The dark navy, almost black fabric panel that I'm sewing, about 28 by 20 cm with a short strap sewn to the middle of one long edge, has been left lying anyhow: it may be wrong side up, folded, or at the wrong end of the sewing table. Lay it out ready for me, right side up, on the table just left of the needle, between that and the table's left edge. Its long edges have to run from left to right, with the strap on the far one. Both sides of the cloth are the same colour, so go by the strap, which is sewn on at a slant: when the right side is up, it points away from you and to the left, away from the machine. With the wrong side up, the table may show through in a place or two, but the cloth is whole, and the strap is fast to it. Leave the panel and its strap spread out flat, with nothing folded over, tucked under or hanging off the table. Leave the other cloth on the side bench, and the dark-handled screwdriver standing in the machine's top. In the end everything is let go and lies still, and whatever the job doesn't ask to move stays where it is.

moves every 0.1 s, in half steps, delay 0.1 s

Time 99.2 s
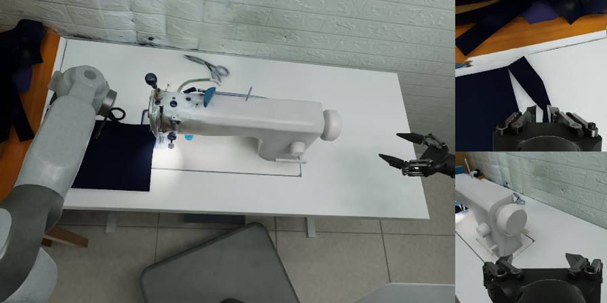C567 R629670324443558558572503569090e646647200 L431711361469587538526469592021e450616247

L478502495513466492500
L477504494515466494500
L478506495515466494500
L478508495513466492500
L478506497513470494500
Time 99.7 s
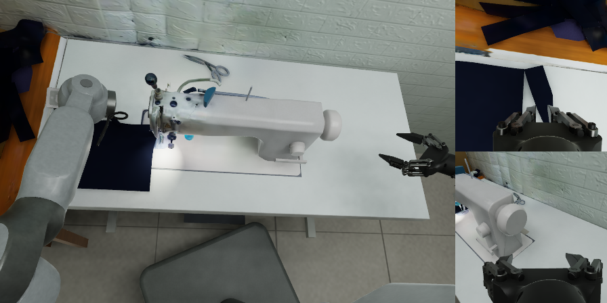C567 R629670324443558558572503569090e646647200 L425713359461584538491456589021e450621244

L482506498510474495500
L489506496510478495500
L488504498509480497500e513522494
L488506498508480496500e514520496
L490506499508480494500
